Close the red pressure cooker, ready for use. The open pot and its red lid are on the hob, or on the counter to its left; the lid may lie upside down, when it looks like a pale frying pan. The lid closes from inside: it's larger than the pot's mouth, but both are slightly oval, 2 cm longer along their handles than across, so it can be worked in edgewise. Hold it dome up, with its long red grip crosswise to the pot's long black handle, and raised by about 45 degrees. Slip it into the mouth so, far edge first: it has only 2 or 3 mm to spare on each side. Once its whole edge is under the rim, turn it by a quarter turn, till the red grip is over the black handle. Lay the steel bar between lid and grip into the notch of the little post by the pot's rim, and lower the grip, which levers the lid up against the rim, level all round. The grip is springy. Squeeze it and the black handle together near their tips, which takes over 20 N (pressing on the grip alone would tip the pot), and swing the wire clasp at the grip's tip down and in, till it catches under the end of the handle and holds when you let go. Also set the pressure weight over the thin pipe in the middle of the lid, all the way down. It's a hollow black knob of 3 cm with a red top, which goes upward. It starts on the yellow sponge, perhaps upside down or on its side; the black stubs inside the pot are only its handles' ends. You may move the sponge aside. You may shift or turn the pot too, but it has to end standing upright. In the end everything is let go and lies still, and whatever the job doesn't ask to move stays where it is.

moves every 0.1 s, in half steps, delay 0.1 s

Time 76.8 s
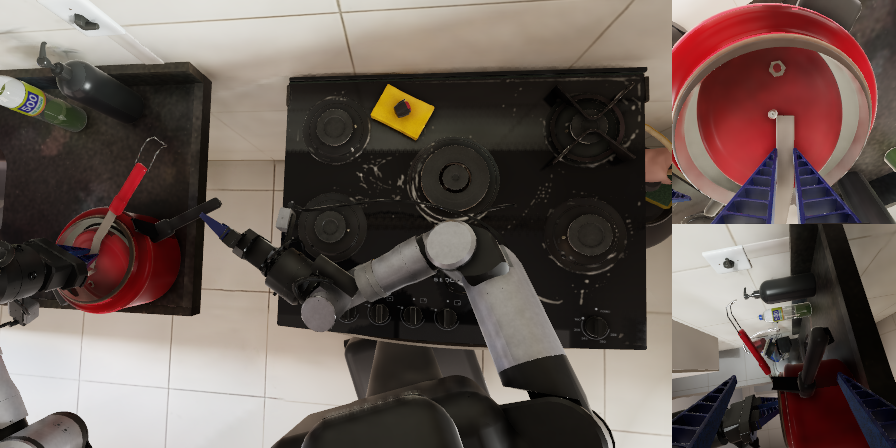C581 R410692267420504560495599488103e528669250 L349687248494599511415489552018e386620184

L509496506498534499490e504512516
L509494506495534503490
L511494507491534502490
L508492508491534504490
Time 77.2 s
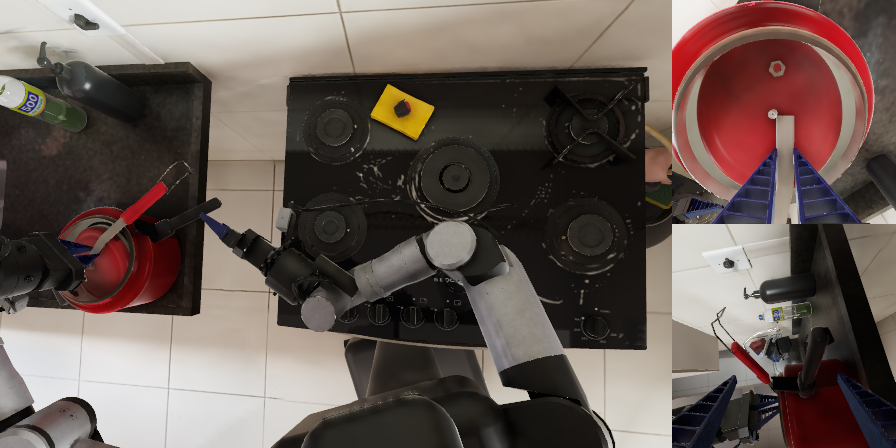C581 R410692267420504560495599488103e528669250 L350686249496600508431491572018e388622188

L506490508490532506490
L510484511482518514490
L516480517475506522490
L513484514486502515490
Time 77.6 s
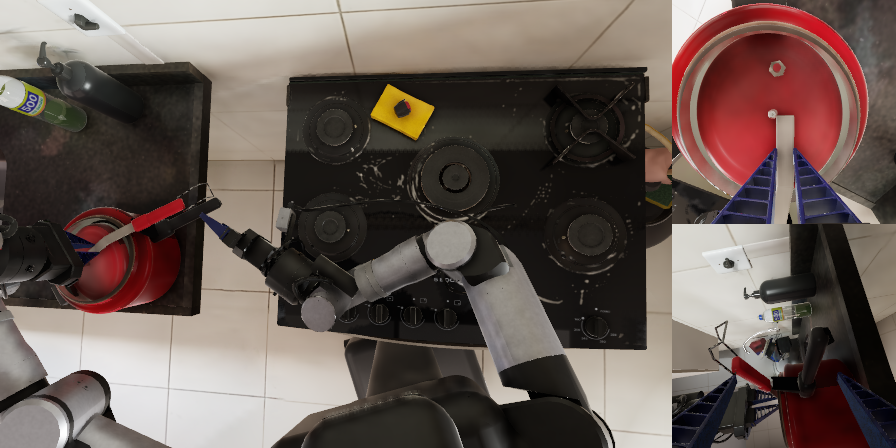C581 R410692267420504560495599488103e528669250 L352684251487599496446496584018e393622198

L505494505
L497498497
hold
hold
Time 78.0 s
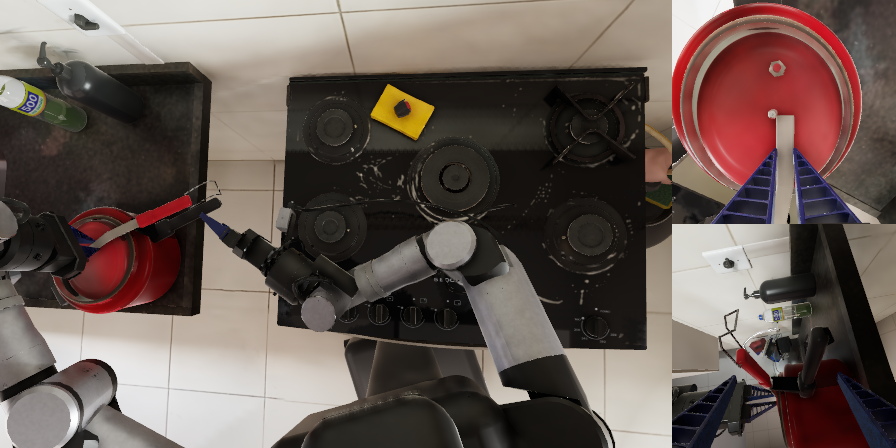C581 R410692267420504560495599488103e528669250 L353683252485599495446496584018e396621201

hold
R497500503 L502500501498500501490
R494500507 L503500503497500503490
R494500509 L505500503497500505490
R494498509 L505500503497500505490
R494498509 L503500505497500505490
